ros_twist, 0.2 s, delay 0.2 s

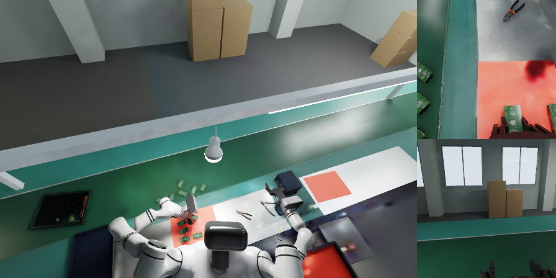R 419 -334 226, 93 24 -28, 25 -97 0, 64. L 261 129 54, 11 -36 -93, -96 -29 0, 27. Camera -78 63 1262, 62 -1 -78, 3 -100 3

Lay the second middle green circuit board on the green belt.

right_twist: {linear: {x: 0.000, y: 0.000, z: 0.000}, angular: {x: 0.00, y: 0.00, z: 0.00}}
right_gripper: {position: 0.064}
left_twist: {linear: {x: 0.215, y: 0.183, z: 0.007}, angular: {x: 0.00, y: 0.01, z: 0.91}}
left_gripper: {position: 0.000}
